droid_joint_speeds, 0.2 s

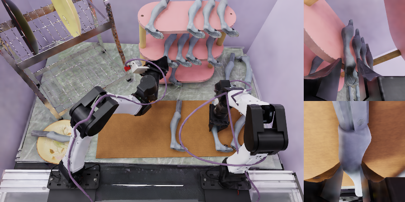R joints 1 93 50 -46 0 11, 228 -292 19, 3 0 -100, -16 -99 0, 29. L joints -46 121 69 63 -39 -54, 464 -46 215, 98 -10 15, -18 -46 87, 30. Camera -184 19 944, 52 -2 -86, 0 -100 3

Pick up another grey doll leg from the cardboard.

[0.00, 0.00, 0.00, 0.00, 0.00, 0.00, 1.00, -0.02, -0.02, -0.09, 0.08, -0.02, 0.01, 0.65]
